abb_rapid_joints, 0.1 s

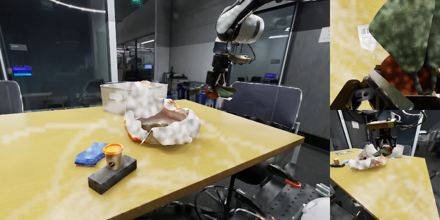R joints 13 -8 -24 -135 -5 138 -14, 518 -105 185, 15 -2 -99, -9 99 -4, 66. Camera 29 545 296, 78 -57 -26, -59 -81 4
MoveAbsJ [13.0,-7.6,-24.2,-134.5,-4.9,137.6,-13.9], vmax, fine, tool0;
g_MoveTo 66.1;

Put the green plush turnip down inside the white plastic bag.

MoveAbsJ [14.3,-8.2,-20.0,-130.9,-6.2,130.8,1.0], vmax, fine, tool0;
g_MoveTo 26.4;
